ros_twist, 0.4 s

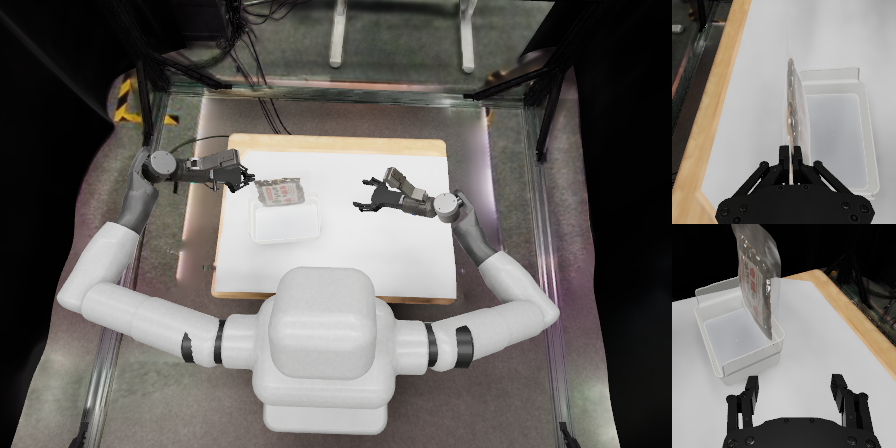R 434 -92 196, 34 84 -42, 93 -37 0, 69. L 455 222 244, 21 -73 -65, -98 -14 -15, 2. Camera -26 -10 1309, 31 -1 -95, 2 -100 1

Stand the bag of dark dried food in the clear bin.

right_twist: {linear: {x: 0.000, y: 0.000, z: 0.000}, angular: {x: 0.00, y: 0.00, z: 0.00}}
right_gripper: {position: 0.071}
left_twist: {linear: {x: 0.007, y: 0.003, z: 0.012}, angular: {x: -0.01, y: -0.03, z: 0.01}}
left_gripper: {position: 0.030}
